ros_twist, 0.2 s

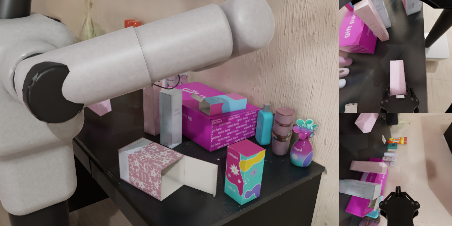R 419 146 270, 70 69 -20, 14 14 98, 0. L 325 495 76, 28 -35 -90, -96 -13 -25, 51. Camera -118 -704 559, 51 76 -41, 83 -56 0

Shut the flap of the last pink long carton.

right_twist: {linear: {x: 0.000, y: 0.000, z: 0.000}, angular: {x: 0.00, y: 0.00, z: 0.00}}
right_gripper: {position: 0.000}
left_twist: {linear: {x: 0.097, y: -0.064, z: 0.036}, angular: {x: 0.40, y: -0.27, z: -0.53}}
left_gripper: {position: 0.040}
